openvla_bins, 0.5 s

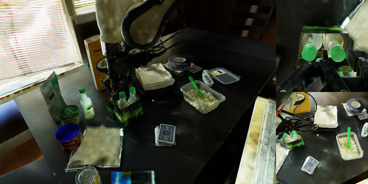R -65 4 641, 5 80 60, -75 42 -50, 39. Camera 549, -5 -80 -60

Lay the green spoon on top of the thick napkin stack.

204 82 137 132 152 147 112
